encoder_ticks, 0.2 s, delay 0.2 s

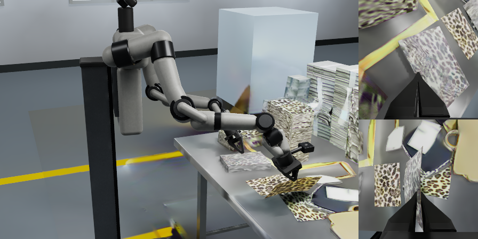R joints -14 28 12 -76 -4 54 -44, 574 -434 111, 48 13 -87, 11 -99 -9, 8. L joints -1 4 -23 -88 10 53 -11, 531 -21 38, 39 -46 -80, -47 -84 26, 0. Torso joints 706. Base. Camera -118 -1677 834, 20 92 -34, 98 -21 0
1892,2372,2190,1179,2004,2663,1544,8,2032,2090,1783,1050,2158,2654,1922,0,706,0,0,2048

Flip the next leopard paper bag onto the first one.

1961,2360,2149,997,1960,2741,1668,0,2032,2090,1783,1050,2158,2654,1922,0,706,0,0,2048
